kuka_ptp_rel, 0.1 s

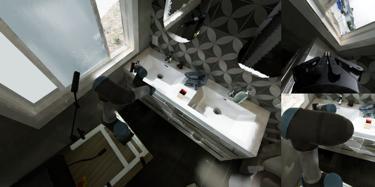R joints -176 -78 118 -175 -45 -101, 560 346 166, 44 74 -50, 60 17 78, 1. Camera -106 -306 1109, 40 35 -85, 65 -76 -1

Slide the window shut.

PTP_REL {A1 2.31, A2 0.30, A3 -1.35, A4 0.88, A5 0.43, A6 -2.48}
GRIP(0.0)
